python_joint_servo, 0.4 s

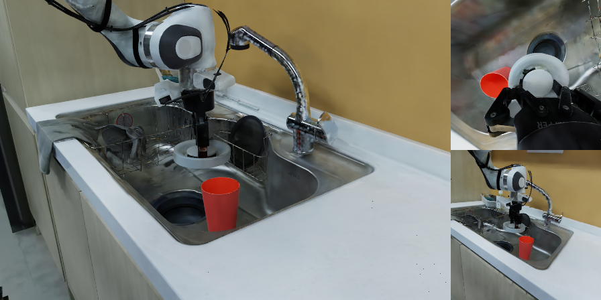R joints 28 42 -13 -88 8 130 41, 678 208 271, 1 -2 -100, 48 88 -2, 73. Camera 183 -538 663, 56 73 -40, 79 -61 0
arm.servo_j([0.482, 0.740, -0.221, -1.531, 0.140, 2.260, 0.719])
arm.gripper.move(0.073)

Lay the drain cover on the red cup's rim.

arm.servo_j([0.486, 0.605, -0.288, -1.708, 0.154, 2.281, 0.792])
arm.gripper.move(0.034)
